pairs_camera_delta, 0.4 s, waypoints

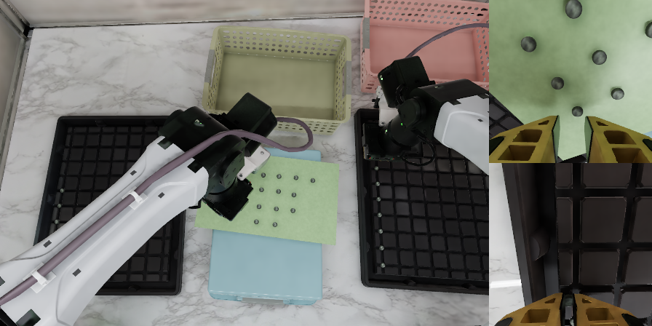R 271 -20 699, 1 24 97, 100 4 -2, 7. L -39 60 596, 1 32 95, 78 60 -21, 18. Camera 694, -1 -32 -95

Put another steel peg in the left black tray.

R: position x=+2 y=-3 z=-4 rotation rx=+0.9 ry=+0.6 rz=+0.2 grip=-5 | L: position x=+1 y=+0 z=+1 rotation rx=-0.1 ry=-0.1 rz=-0.6 grip=+1
